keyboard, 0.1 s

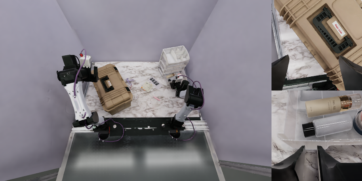R 394 909 612, -23 33 92, 97 -1 25, 21. L -305 582 437, 11 71 70, 99 0 -15, 86. Camera 953, 1 87 49, 100 -1 0

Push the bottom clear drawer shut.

R> a3 f1 w12 i1
